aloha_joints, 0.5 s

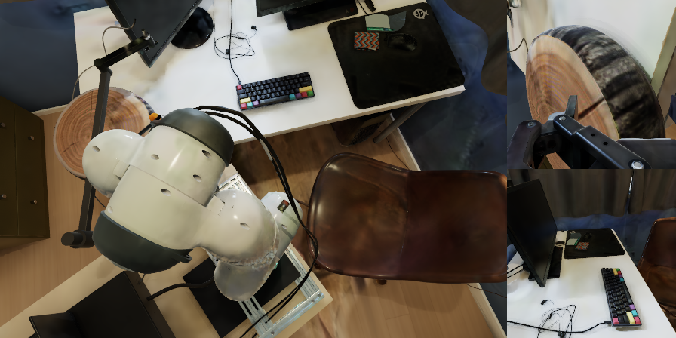R joints 109 11 7 -154 -133 138 76, 450 137 96, 78 -14 -61, -59 14 -79, 88. Camera 2 -11 1046, 21 -12 -97, -59 -81 -3
[1.908, 0.185, 0.118, -2.696, -2.318, 2.401, 1.332, 1.00]

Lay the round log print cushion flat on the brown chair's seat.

[1.960, 0.293, 0.179, -2.706, -2.460, 2.216, 1.417, 1.00]
